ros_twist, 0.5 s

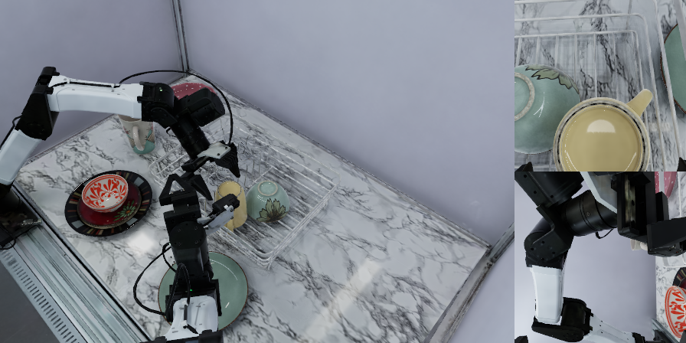R 238 -61 241, 49 87 2, 1 2 -100, 93. L 376 -36 140, 4 -66 -75, -100 -4 -2, 92. Camera -30 -529 865, 50 46 -73, 68 -73 0

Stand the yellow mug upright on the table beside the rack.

right_twist: {linear: {x: 0.000, y: 0.000, z: 0.000}, angular: {x: 0.00, y: 0.00, z: 0.00}}
right_gripper: {position: 0.093}
left_twist: {linear: {x: 0.001, y: -0.023, z: -0.031}, angular: {x: 0.01, y: 0.00, z: 0.00}}
left_gripper: {position: 0.093}
